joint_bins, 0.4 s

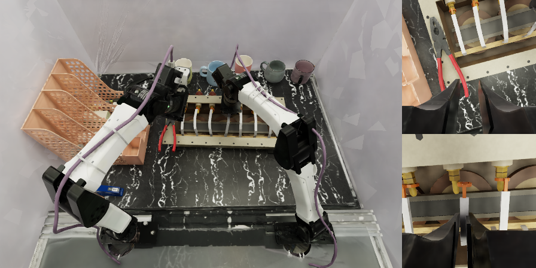R joints 31 131 123 -62 15 36, 440 -64 108, 43 -5 -90, -12 -99 0, 10. L joints -29 90 94 -54 -8 -10, 343 125 249, 62 -19 -76, -29 -96 0, 22. Camera -94 31 847, 51 2 -86, 1 -100 -2

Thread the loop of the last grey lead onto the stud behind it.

128 134 138 118 125 128 0 128 128 128 128 128 128 65
